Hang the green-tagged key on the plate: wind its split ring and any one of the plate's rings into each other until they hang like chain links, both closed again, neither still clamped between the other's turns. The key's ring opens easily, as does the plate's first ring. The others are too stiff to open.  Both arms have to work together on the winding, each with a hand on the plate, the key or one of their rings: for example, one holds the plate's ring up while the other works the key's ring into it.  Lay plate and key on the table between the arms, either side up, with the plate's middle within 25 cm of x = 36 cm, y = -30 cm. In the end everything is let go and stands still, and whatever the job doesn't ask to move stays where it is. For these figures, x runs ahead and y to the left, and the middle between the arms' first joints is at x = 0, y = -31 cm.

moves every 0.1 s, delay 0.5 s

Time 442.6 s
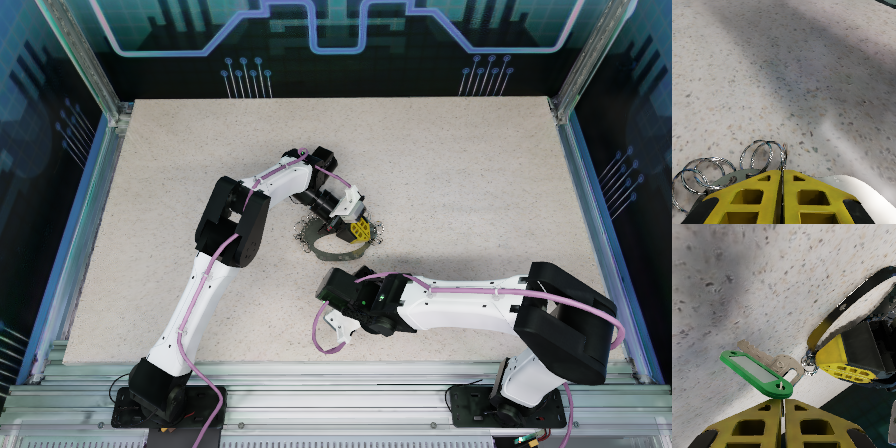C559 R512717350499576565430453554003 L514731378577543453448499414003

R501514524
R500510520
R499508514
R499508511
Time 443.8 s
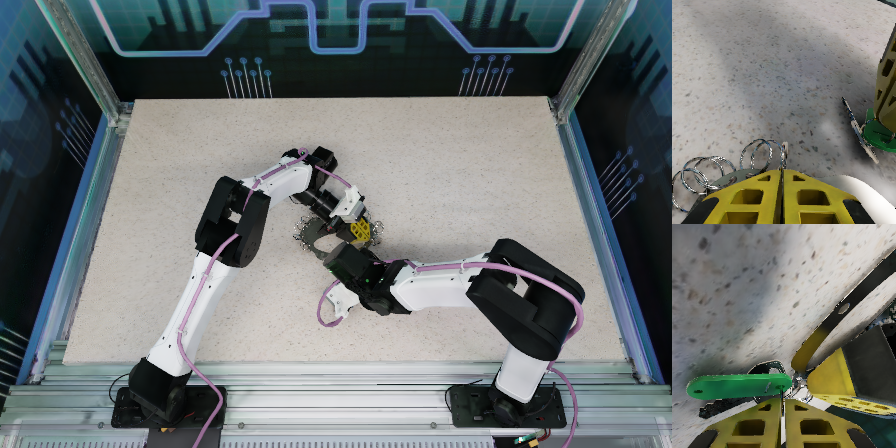C559 R512726365498573568434448554003 L514731378577543453448499414003

R499506504
R499506504
R499506504
R499506503
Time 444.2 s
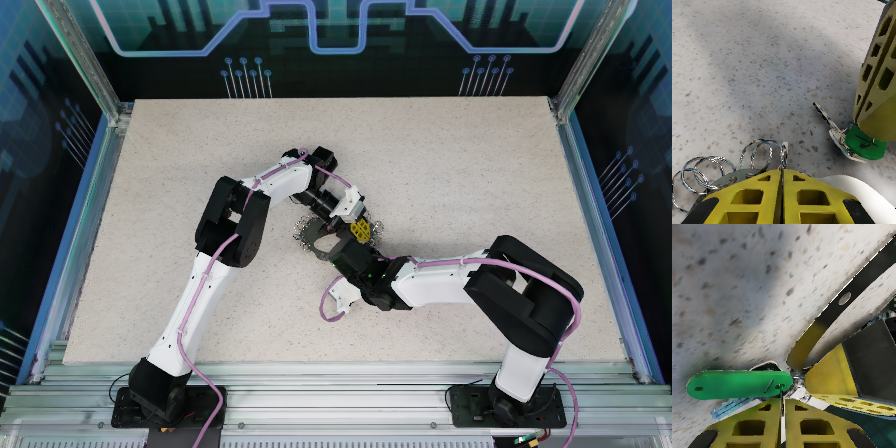C559 R513727367498573569434447553003 L514731378577543453448499414003

R500505501
R501505499
R502505498
R502505497
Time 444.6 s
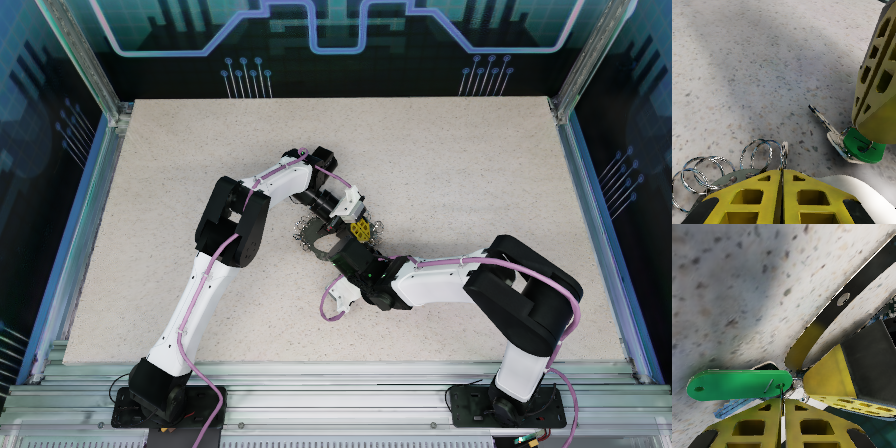C559 R513727368497572569434447553003 L514731378577543453448499414003

R502505497
R502505497
R502505497
R502505497
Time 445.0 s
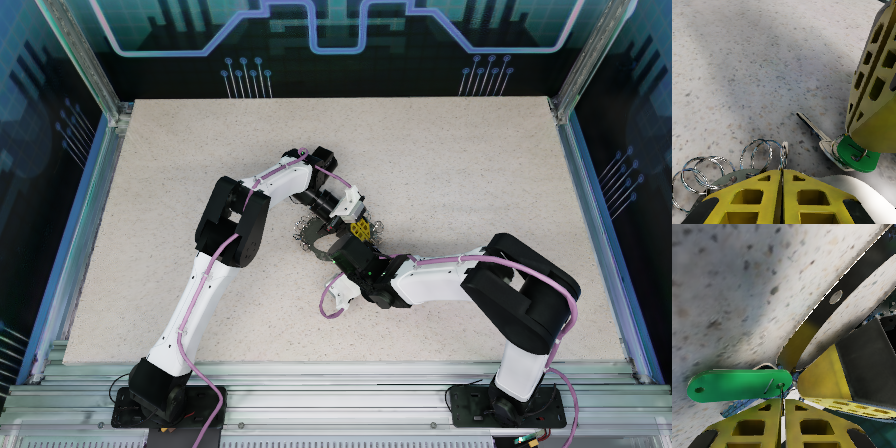C559 R512727369497572570434446553003 L514731378577543453448499414003

R502504497
R502504497
R500493488
R498481479
R497477478
R496471470
R494466471
R492462474504502504498
R493463486506503505498
R494464491508504506498
R494466493509505506498
R493466492510504506498
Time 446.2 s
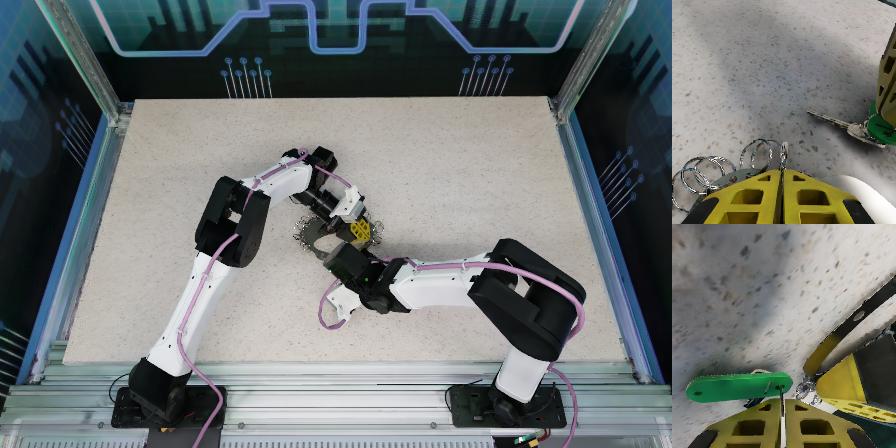C559 R513727361499577564430453555003 L514731378577543453448499414003

R493466494510504506498
R493465498510504507498
R493465499510505507498
R493465500510504507498
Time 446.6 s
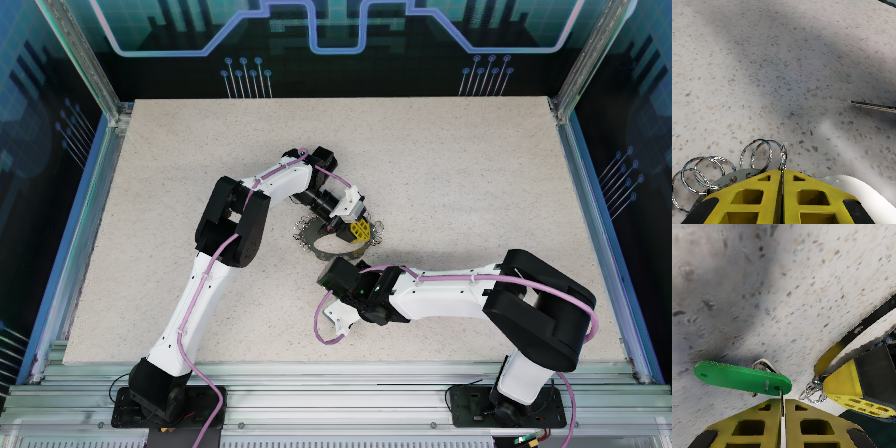C559 R511725354499579561429456555003 L514731378577543453448499414003

R492466499511504507498
R493466500511503507498
R493467502510503507498
R494467505510503507498
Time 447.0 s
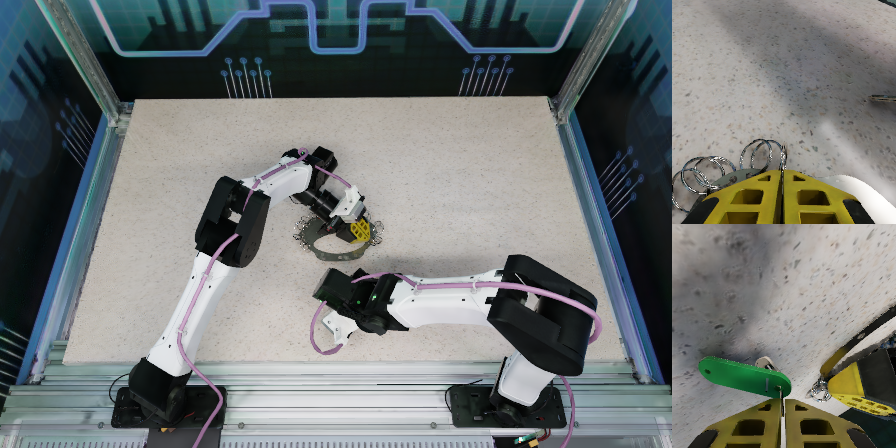C559 R511724349500579561429457556003 L514731378577543453448499414003

R493468507510503507498
R493468507510503507498
R493468508511503507498
R493469508511503507498
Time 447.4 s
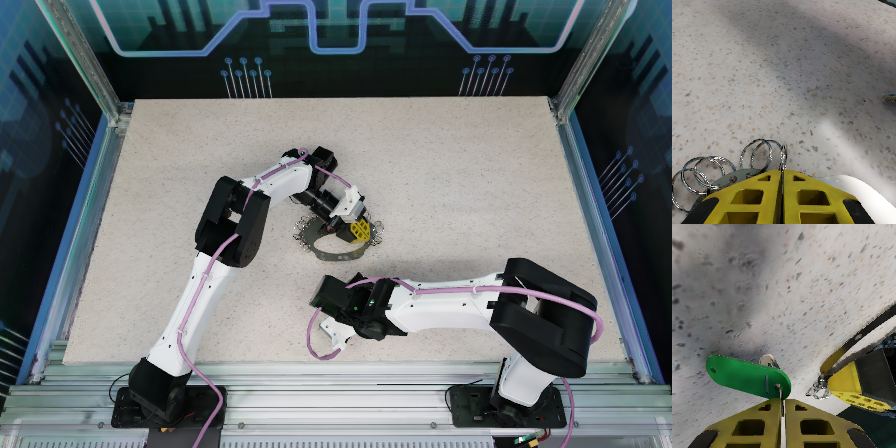C559 R510723347500579561429457556003 L514731378577543453448499414003

R494473507509502507498
R497481506507502504498
R499490504504501502498
R499497502
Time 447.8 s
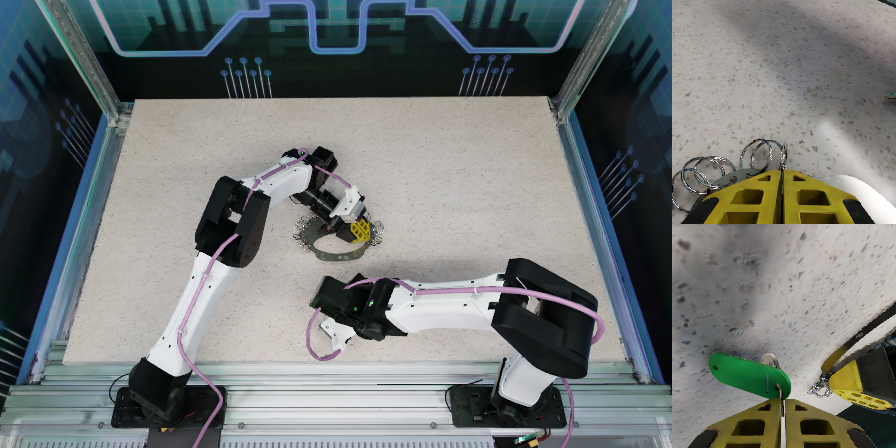C559 R510722347500579561430457556003 L514731378577543453448499414003

hold
hold
hold
hold
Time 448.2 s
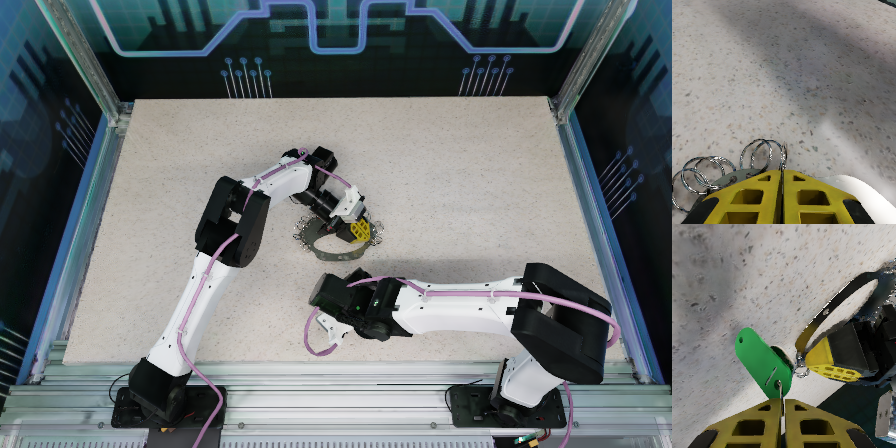C559 R509715348498574567433449554003 L514731378577543453448499414003

hold
hold
hold
hold
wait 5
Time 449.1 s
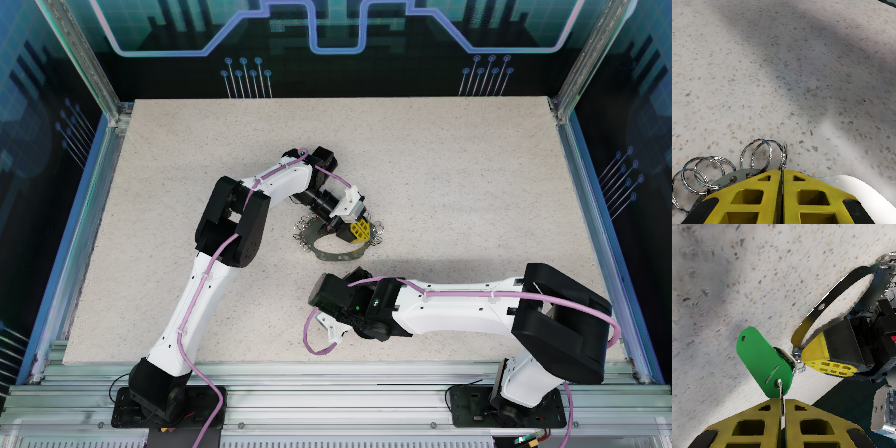C559 R509715349498573568433448553003 L514731378577543453448499414003

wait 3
R502507504
R503512509
R505515516
R507516521
R507518523
R506521522498500497498
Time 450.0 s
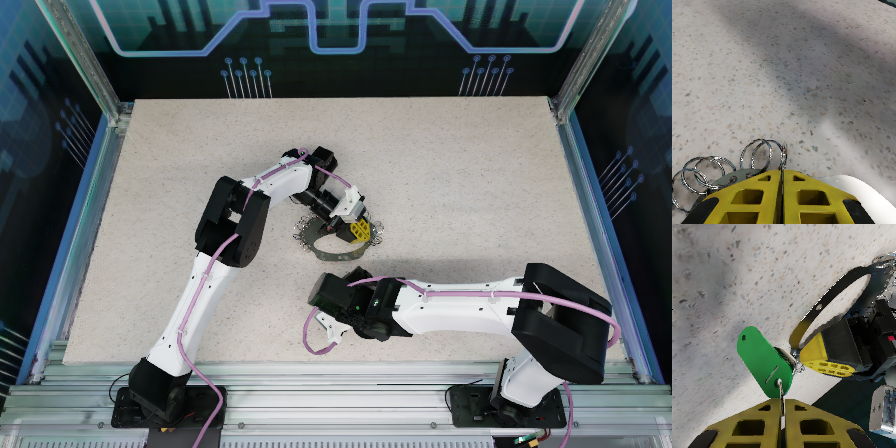C559 R509715349497573568434447553003 L514731378577543453448499414003

R506526520498499497498
R506527519498499497498
R506529517498499497498
R505530516497499497498
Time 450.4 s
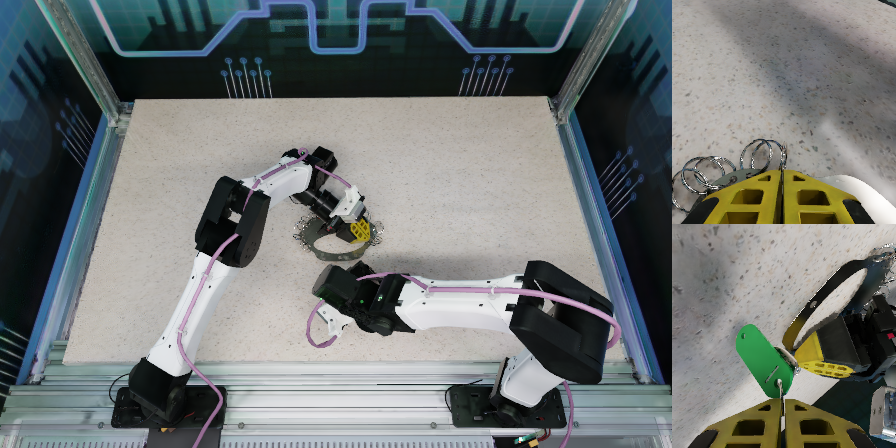C559 R509715353495572569435445553003 L514731378577543453448499414003

R504525510497499498498
R506527508496498497498
R508529506495498496498
R508527508495499496498
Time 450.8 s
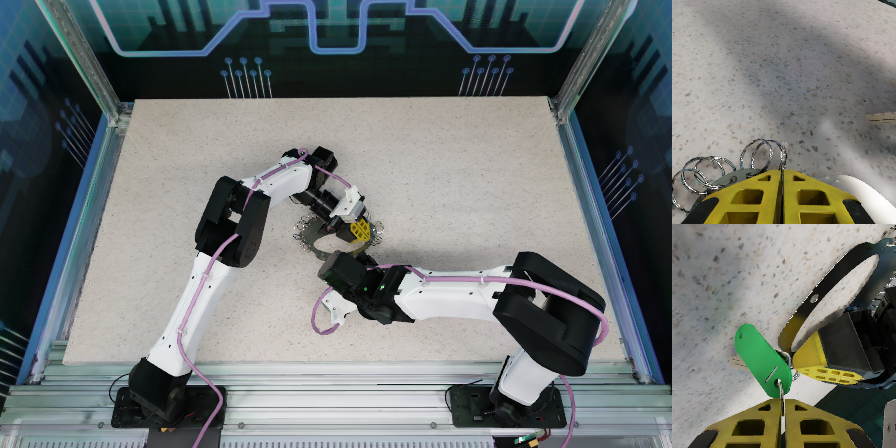C559 R510719359496572570435445553003 L514731378577543453448499414003

R507521507497499497498
R505517507497499498498
R505515507497500498498
R507516509497500497498
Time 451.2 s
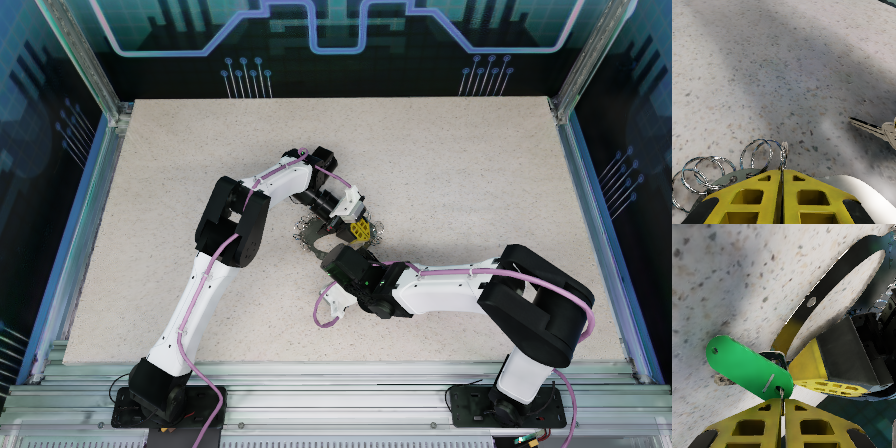C559 R510723364495571570436444552003 L514731378577543453448499414003

R507516509497500497498
R506515510497500498498
R504514508497500498498
R502513506
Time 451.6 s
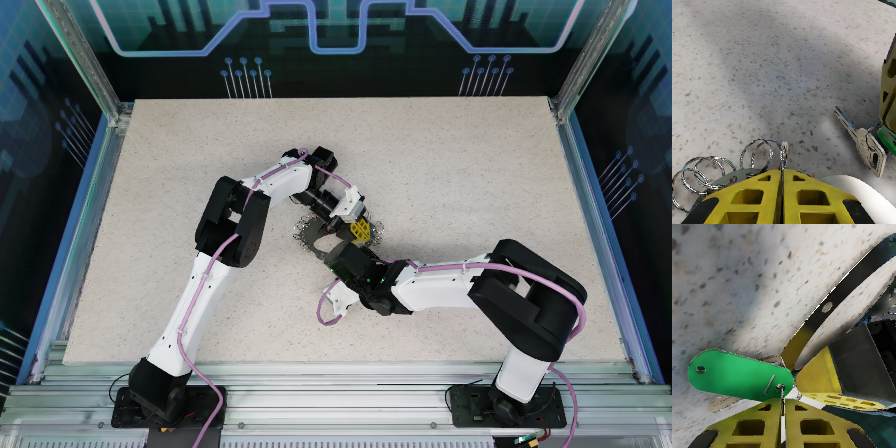C559 R511725366495572570435445552003 L514731378577543453448499414003

R502512504497500498498
R502512503497500498498
R502512503497500498498
R502512503497500498498
